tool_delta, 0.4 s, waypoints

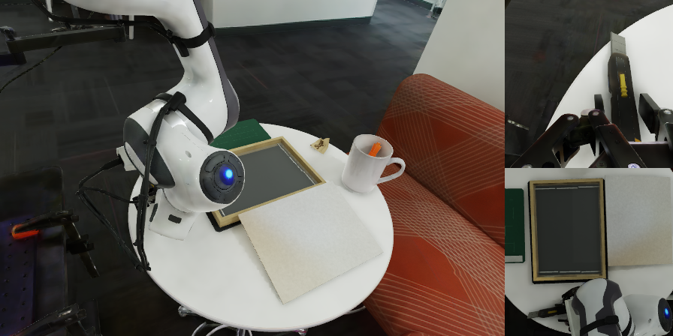R -163 531 480, -45 71 55, 79 3 61, 41. Camera 551, 6 67 74, 100 -9 0

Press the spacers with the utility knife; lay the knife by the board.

R498503501499500497500
